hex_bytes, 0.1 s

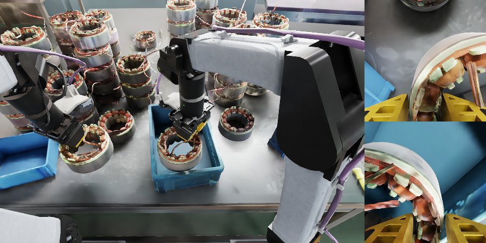R 23 427 351, 2 100 -3, 67 1 74, 26. L -291 415 321, 7 99 14, 92 -1 -38, 27. Camera 556, 0 74 68, 100 1 0

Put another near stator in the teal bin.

7F97F086E800800800FFF800800800800800800FFF
